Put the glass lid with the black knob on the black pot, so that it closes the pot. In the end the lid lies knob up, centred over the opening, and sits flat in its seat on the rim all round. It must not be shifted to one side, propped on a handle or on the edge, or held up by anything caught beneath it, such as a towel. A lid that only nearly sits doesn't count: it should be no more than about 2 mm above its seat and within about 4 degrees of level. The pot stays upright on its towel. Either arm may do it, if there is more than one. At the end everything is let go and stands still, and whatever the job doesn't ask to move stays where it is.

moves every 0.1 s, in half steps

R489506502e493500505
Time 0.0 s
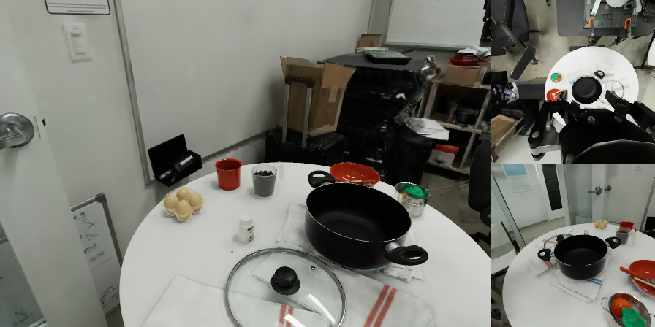C527 R608514387509599496440503420084e669427291

R460524509e476502520
R414554515504500501500e448506541
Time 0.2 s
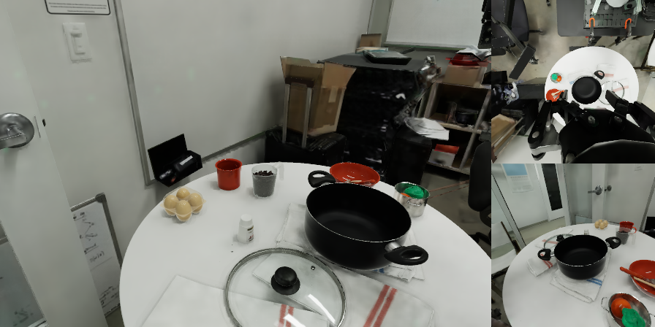C527 R608515387510599496440503420084e668427291

R358590521506500501500e413514565
R308628518508500501500e378526588
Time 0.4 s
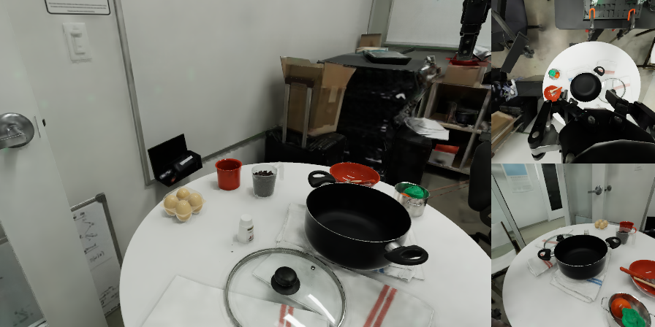C527 R597522387509600499441505419084e662428295

R273666507506500503500e348544600
R330630508e377540581
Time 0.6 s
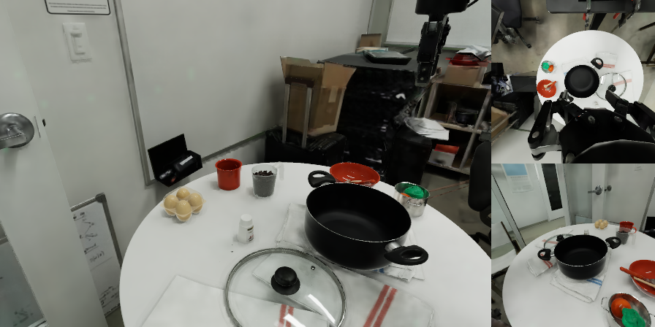C527 R581534386509600501442506419084e653430301

R322650494502504502500e364556577
R309670477503504505500e351574568
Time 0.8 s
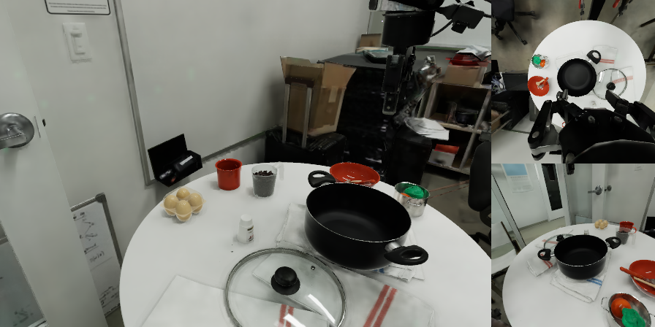C527 R573543385509600501443506418084e646433305

R284704446504504509500e334596561
R334660453503504507500e370580545
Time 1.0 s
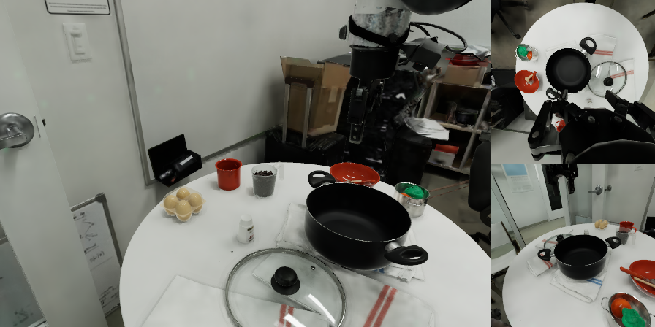C527 R555560379507600502443506418084e633439310

R342678433499504506500e367596537
R352684420498506510500e373606526
